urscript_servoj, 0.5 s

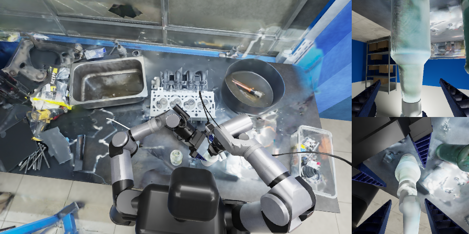R joints 0 -166 -29 -108 19 -74 88, 278 -161 287, -1 0 -100, 57 -82 -1, 57. L joints -78 38 -52 -86 129 67 -27, 289 -137 212, -41 -76 -50, 88 -47 -1, 103. Camera 62 36 1165, 39 3 -92, 10 -99 1
servoj([-0.0042, -2.8917, -0.5003, -1.8811, 0.3243, -1.2928, 1.5350]) # right
rq_move(113) # right
servoj([-1.3638, 0.6612, -0.9007, -1.4975, 2.2476, 1.1762, -0.4691]) # left
rq_move(1) # left

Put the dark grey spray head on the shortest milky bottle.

servoj([-0.0241, -2.8750, -0.5273, -1.7835, 0.3221, -1.4133, 1.5359]) # right
rq_move(111) # right
servoj([-1.3769, 0.7088, -0.8636, -1.4694, 2.2881, 1.2425, -0.4534]) # left
